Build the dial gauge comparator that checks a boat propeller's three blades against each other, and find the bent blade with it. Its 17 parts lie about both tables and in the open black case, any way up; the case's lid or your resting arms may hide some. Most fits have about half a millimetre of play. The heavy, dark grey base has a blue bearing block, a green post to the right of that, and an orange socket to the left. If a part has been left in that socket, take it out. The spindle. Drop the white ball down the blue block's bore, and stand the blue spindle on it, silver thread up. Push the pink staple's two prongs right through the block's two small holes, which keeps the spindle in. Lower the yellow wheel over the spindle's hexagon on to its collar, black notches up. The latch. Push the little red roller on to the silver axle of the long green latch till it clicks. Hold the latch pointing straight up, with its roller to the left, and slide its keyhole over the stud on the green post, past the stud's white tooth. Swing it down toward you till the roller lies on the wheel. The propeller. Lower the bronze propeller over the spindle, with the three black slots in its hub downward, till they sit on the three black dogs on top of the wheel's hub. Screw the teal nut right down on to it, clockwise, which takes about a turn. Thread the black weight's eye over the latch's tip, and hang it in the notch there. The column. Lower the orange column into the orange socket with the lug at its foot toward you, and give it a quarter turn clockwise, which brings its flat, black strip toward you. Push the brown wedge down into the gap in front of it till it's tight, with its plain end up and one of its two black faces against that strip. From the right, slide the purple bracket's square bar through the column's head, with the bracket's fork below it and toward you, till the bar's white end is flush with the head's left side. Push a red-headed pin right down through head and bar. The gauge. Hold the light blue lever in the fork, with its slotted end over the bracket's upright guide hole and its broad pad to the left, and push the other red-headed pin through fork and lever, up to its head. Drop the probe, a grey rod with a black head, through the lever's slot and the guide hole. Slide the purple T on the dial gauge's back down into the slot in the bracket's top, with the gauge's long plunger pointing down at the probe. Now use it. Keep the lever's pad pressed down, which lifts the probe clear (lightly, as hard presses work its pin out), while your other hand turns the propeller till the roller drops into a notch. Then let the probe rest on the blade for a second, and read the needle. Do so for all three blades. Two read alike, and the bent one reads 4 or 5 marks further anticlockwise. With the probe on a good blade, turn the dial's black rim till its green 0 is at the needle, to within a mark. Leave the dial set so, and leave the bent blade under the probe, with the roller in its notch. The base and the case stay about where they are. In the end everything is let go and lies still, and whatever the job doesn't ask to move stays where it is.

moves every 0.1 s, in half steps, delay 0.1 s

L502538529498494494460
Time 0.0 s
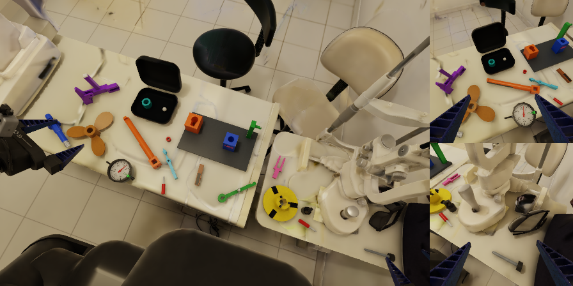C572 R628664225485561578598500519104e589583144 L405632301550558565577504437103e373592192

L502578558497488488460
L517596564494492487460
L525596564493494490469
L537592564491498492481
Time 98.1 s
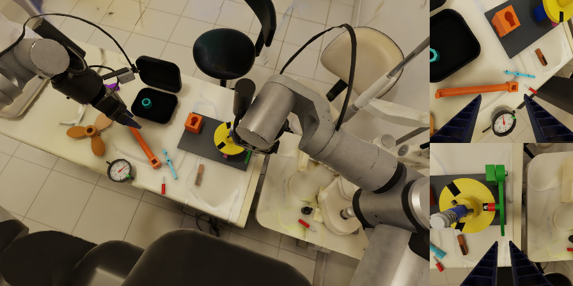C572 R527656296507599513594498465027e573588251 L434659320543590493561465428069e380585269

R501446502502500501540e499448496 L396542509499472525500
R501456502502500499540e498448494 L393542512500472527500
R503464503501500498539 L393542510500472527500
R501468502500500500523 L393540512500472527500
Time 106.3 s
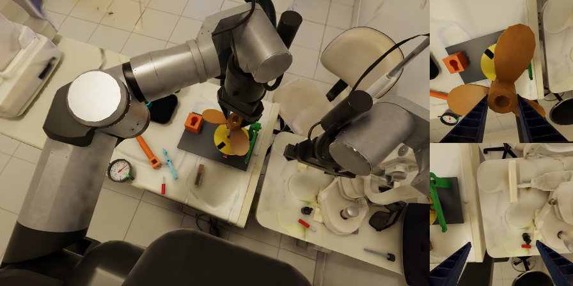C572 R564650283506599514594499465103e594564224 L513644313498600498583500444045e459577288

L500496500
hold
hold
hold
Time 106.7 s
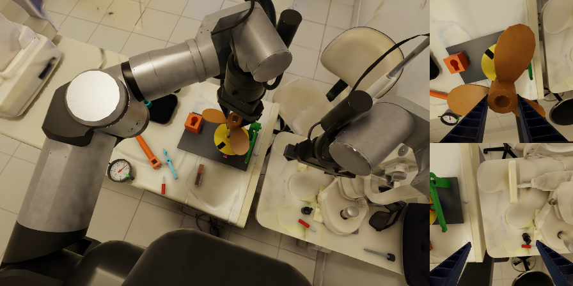C572 R564650283506599514594499465103e594564224 L513644314498600498583500444045e459577288

hold
L501500498502502499490
hold
L499502498
L500504500
L500508500
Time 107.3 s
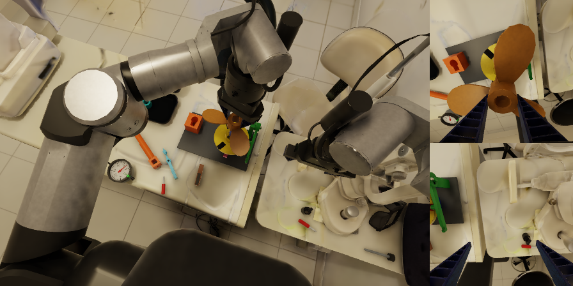C572 R564650283506599514594499465103e594564224 L513644313499600499582500443045e458576288

L500510500e501490498
L498510499e501488498
L497506503
L498508501
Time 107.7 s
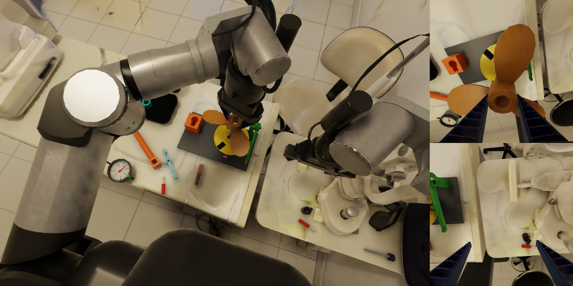C572 R564650283506599514594499465103e594564224 L513645313499600499582500443045e458575288

L499510498
L499510498
L498510499
L498508499
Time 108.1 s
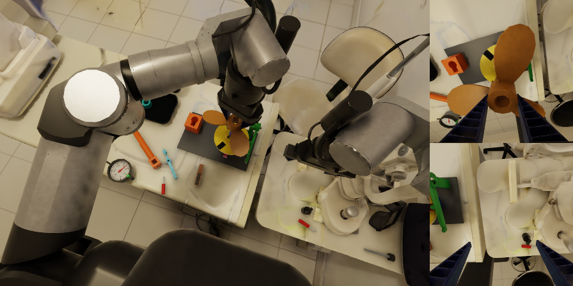C572 R564650283506599514594499465103e594564224 L513646313499600499582500443045e458575288

L498506499
L498504501
L498504501
L498504501
L500504500
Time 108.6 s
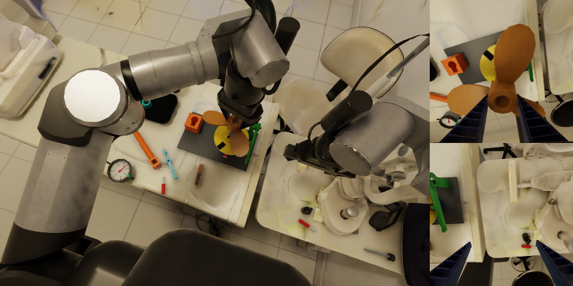C572 R564650283506599514594499465103e594564224 L513646313499600499582500443045e458576288

hold
hold
L499508498502500501490
L500516500
L499520498
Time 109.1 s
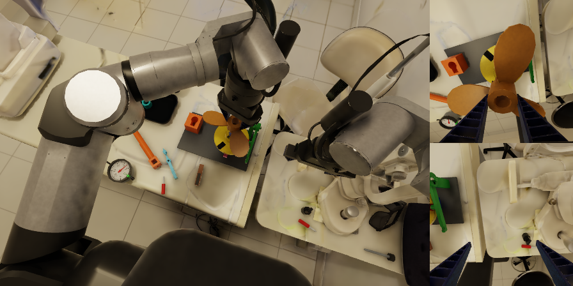C572 R564650283506599514594499465103e594564224 L513648313498600500582501443045e458576289

L500520500
L499520498
L500520500
L500520500
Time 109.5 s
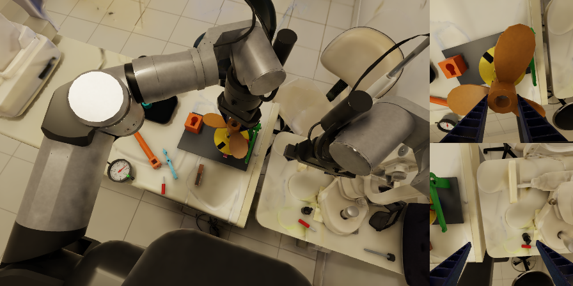C572 R564650283506599514594499465103e594564224 L513652313498600500582501443045e458578289

L502520499
L499520498
L499520498
L500520500
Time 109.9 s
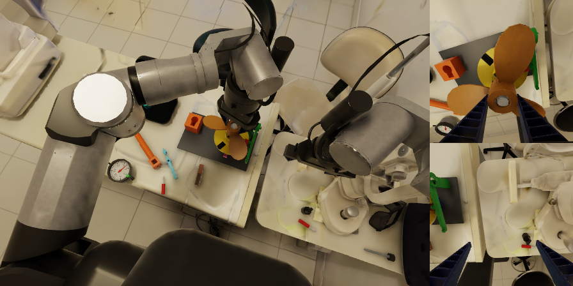C572 R564650283506599514594499465103e594564224 L513656313498600500582501443045e457580289

L500520500
L501512498
L502504499
hold
